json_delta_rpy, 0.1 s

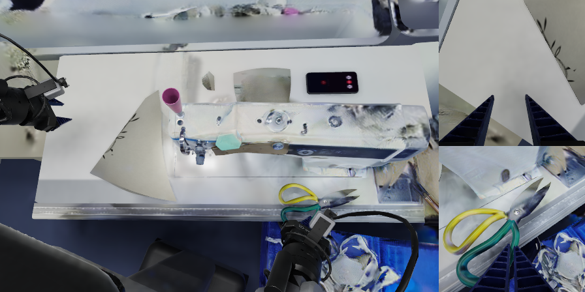R 282 -319 52, 68 -15 -72, -21 -98 0, 8. L 322 432 120, 37 -10 -92, -63 -75 -17, 50. Camera 207 -139 861, 22 15 -96, 35 -93 -7

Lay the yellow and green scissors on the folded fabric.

{"right": {"position": {"x": -3.8, "y": 11.0, "z": 0.2}, "rotation": {"roll": -0.1, "pitch": -0.1, "yaw": 4.0}, "grip": 0.00}, "left": {"grip": 0.49}}
